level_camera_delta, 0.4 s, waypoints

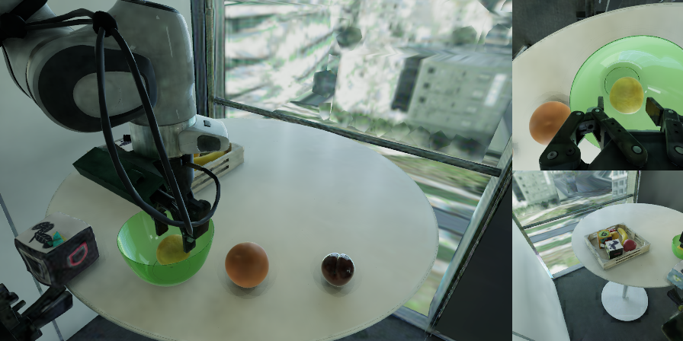R -118 362 404, 0 100 0, -82 -1 57, 62. Camera 430, 2 49 87, 100 -4 0

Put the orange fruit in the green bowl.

R540451491500531500526
